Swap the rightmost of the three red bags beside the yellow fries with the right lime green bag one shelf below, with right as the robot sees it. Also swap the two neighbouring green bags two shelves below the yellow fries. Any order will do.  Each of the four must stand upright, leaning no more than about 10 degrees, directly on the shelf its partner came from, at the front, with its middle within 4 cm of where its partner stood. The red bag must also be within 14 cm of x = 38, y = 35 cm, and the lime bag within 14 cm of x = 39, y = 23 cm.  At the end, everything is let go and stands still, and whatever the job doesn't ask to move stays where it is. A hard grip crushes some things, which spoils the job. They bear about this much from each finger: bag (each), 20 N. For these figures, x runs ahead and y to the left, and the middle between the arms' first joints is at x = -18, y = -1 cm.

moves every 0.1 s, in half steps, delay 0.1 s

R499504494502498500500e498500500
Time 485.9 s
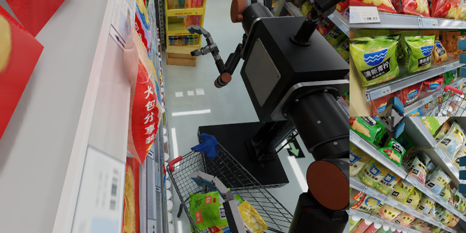C556 R526684507408539492509501400142e610698518 L522680266408538490477467592144e589686243

R493512473506492497500e494500499
R487524445511482493500e490502497
R486536418517474492500e486502497
R488550398523468488500e480502496
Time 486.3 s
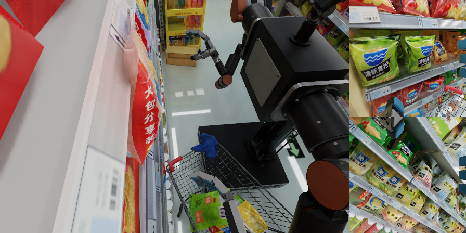C556 R524689496411544484522509403141e608698518 L522680266408538490477467592144e589686243

R495564381529460487500e478502496
R507578370535456487500e476502496
R519592369541452488500e473502493
R530606372547450490500e473502493
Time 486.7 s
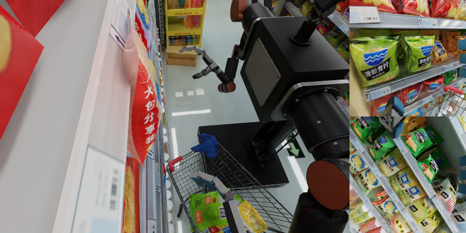C556 R525706468425558470554529421141e603699517 L522680266408538490477467592144e589686243

R543618384551448491500e471502489
R554626401555448493500e473502491
R557634427560450500500e473502489
R555636453562452504500e473502487
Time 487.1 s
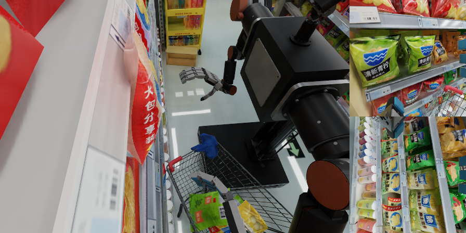C556 R536734447439574472579550464141e597699515 L522680266408538490477467592144e589686243

R548634479562454506500e477502492
R536626501563456510500e478502494
R518614522561458516500e478502494
R501598536556462520500e481502492
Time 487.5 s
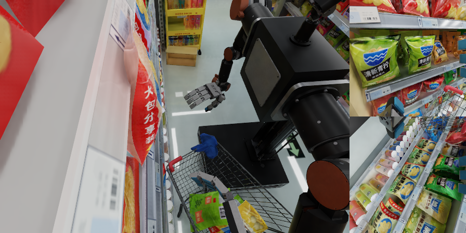C556 R544761447441580488578560517141e593700513 L522680266408538490477467592144e589686243

R488580541554464523500e484502496
R476564544550470525500e486502499
R466546541544474524500e486502499
R462532537536476522500e490502499
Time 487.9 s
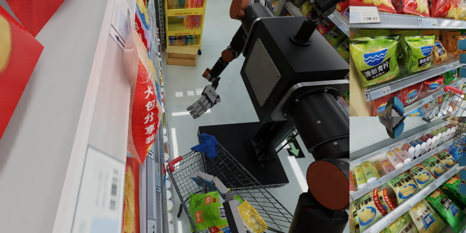C556 R540776455429570502558558557141e589700512 L522680266408538490477467592144e589686243

R463520529530480521500e490502503
R468512521522484518500e492502503
R475504514515490513500e496502504
R487502509509492507500e498500498
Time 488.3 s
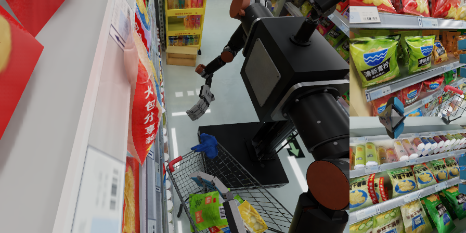C556 R533779460420559504543553573141e588700512 L522680266408538490477467592144e589686243

R494500503e500500498
hold
hold
hold
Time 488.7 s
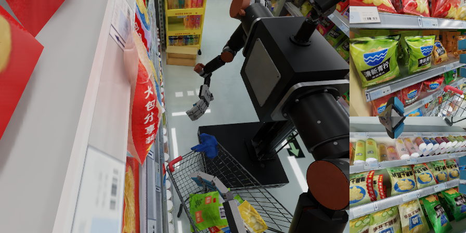C556 R532779460419559504542553574141e588700512 L522680266408538490477467592144e589686243

hold
R496502498502500500500e502500496
R493508491506496499500e499502492
R486516481512492497500e493502485
R475522471516490500500e488502481
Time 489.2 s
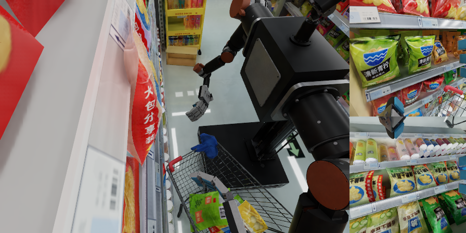C556 R531781459420560505540548578141e587700510 L522680266408538490477467592144e589686243

R463522464520488500500e482500480
R454518459526486501500e481500472
R441508450527486507500e479500468
R429498443525488510500e475498471
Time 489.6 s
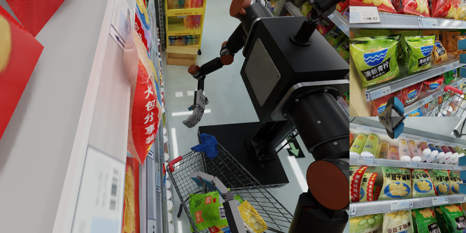C556 R521785450419558508532533589141e583700505 L522680266408538490477467592144e589686243

R420482434525490512500e473498471
R413464423525492516500e475496467
R414446413520492522500e473494467
R419428404516494524500e473494471
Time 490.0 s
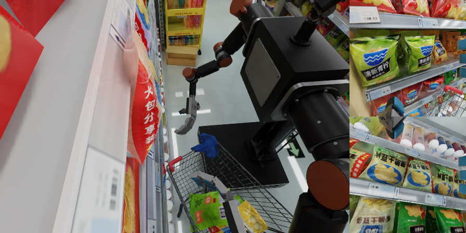C556 R502778435412546513525520595141e578700498 L522680266408538490477467592144e589686243

R430416395510496525500e474494473
R446406390503496526500e474492475
R462402390500496524500e476492478
R478404391498494522500e476490480
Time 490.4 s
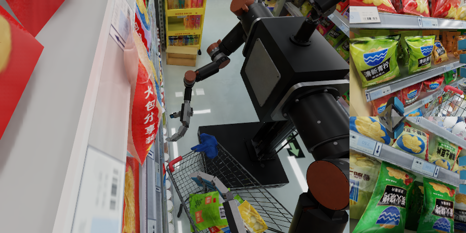C556 R490759412405530514520519596141e573698493 L522680266408538490477467592144e589686243

R493412401494494520500e477492484
R504424414492494515500e481492488
R513440431495494512500e485494490
R513454449495494510500e489496493
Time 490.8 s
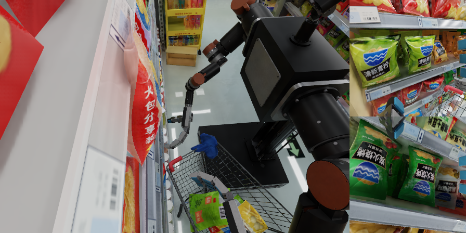C556 R490743394402519509514526596141e569697490 L522680266408538490477467592144e589686243

R509474471497496506500e494498495
R503492490e498498498
hold
hold
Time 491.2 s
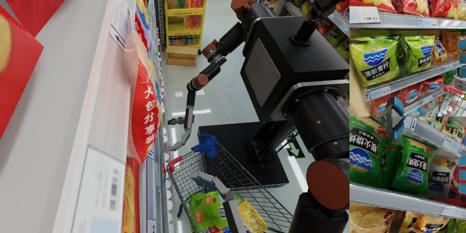C556 R491740390402517507511527596141e567696489 L522680266408538490477467592144e589686243

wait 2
R498500500
R494500499500502502500
R486502499500504502500
R480502496500504502500
R478502496502504504500
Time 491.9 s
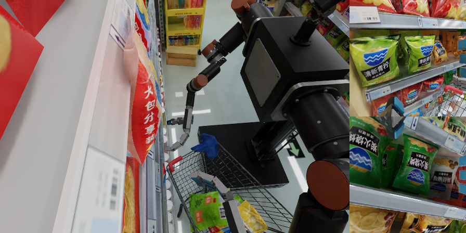C556 R488740390402515509513527595141e566695488 L522680266408538490477467592144e589686243

R478502498502504504500
R476502498502504504500
R476502498502506504500
R476502496500506504500
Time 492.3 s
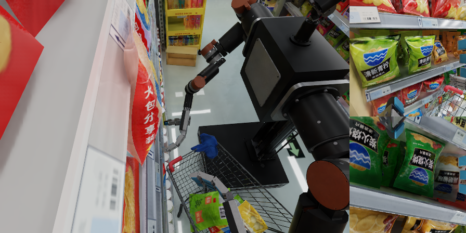C556 R483740390402512513516526595141e564693485 L522680266408538490477467592144e589686243

R476502496500504504500e476488494
R476502498502504504500e476486494
R476502498502504504500
R476502496500506502500
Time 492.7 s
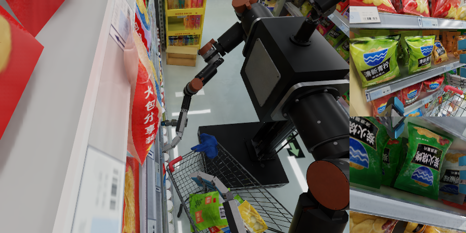C556 R478741389402509516518527595141e560691482 L522680266408538490477467592144e589686243

R476502498502506504500
R476500498
R478500498
R486500499500502500500
